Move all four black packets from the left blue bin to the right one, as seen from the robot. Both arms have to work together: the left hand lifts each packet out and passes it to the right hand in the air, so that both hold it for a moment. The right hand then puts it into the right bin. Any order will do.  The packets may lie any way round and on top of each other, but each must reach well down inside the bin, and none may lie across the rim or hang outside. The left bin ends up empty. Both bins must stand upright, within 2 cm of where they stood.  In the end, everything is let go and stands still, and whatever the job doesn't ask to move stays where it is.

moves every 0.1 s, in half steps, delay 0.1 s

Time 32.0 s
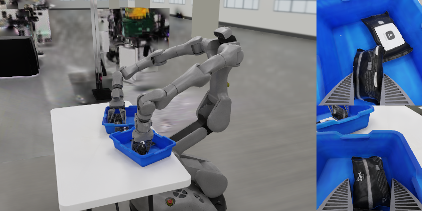C520 R433699697504573432400500495089e504618793 L476699609489593535594498534062e544591630 E500530

L504504501
L504502499
L504504499
L504504499
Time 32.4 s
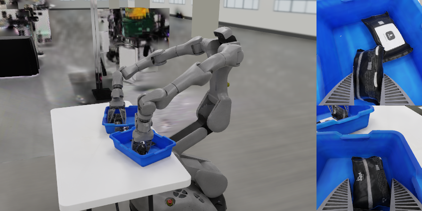C520 R433699697504573432400500495089e504618793 L476699609489593535594499534062e545589630 E500530

L504504501
R501480504 L504482499
R500460506 L506458496499500497500
R496422513 L503412490
R495394515499498502500 L499378489499500504492
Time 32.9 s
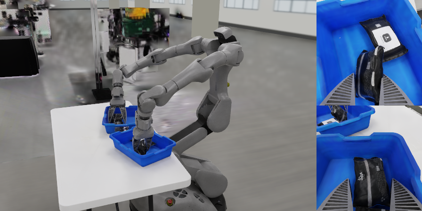C520 R434695698504574433400501495089e504616795 L477694609491593535594497533057e547582627 E500530

R502374513502494501516 L493372521501502515495
R511366506507492498516 L488380555504502520492
R543384478509490499509 L488418601507502523492
R500500500500500500500 L500500500500500500492
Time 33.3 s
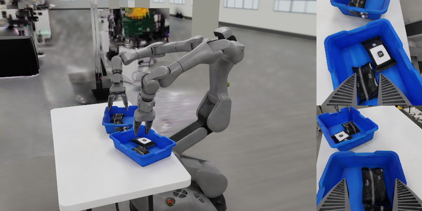C520 R437673699508577436401503490103e501606800 L476673617482592536595506531045e556559621 E500530

R500500500500500500500 L500500500500500500492
R511492499 L495506509499498504492
R508472490 L502494513501500503492
R498490499 L505500497500498500492
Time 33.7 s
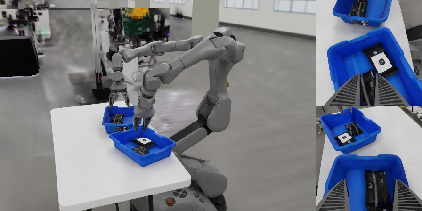C520 R438671698509578438401503489104e500603800 L475671620480591537595509531031e559554621 E500530

R501492498 L508504496501498498492
R501492498 L506504496501498498492
R500492500 L505504497501498498492
R498492499 L504502501500498500492
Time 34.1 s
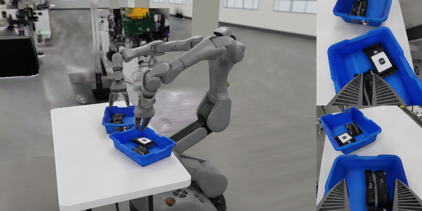C520 R438671698509578438401503489104e500603800 L475671619480591536595508531017e560554621 E500530

R501494498 L502500501500500500494
R501496498 L500498500500500500495
L500500500500500500495
hold
